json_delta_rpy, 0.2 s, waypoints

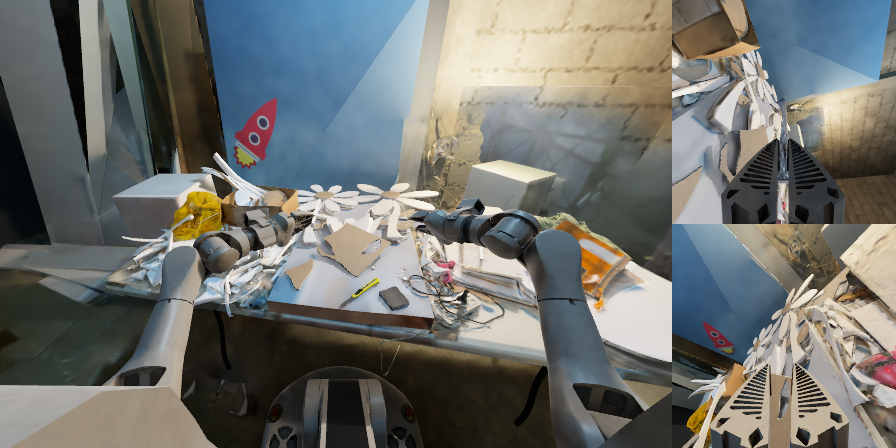R 449 -248 205, 87 23 -43, -18 -66 -73, 37. L 467 112 211, 80 -58 -18, -1 -31 95, 15. Base. Camera -236 26 601, 86 0 -51, 0 -100 0

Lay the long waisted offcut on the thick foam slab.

{"right": {"position": {"x": -8.0, "y": 52.9, "z": 5.0}, "rotation": {"roll": 9.9, "pitch": -2.1, "yaw": 2.6}, "grip": 0.32}, "left": {"position": {"x": 0.4, "y": -44.1, "z": 9.9}, "rotation": {"roll": -10.9, "pitch": 0.1, "yaw": 1.6}, "grip": 0.09}}
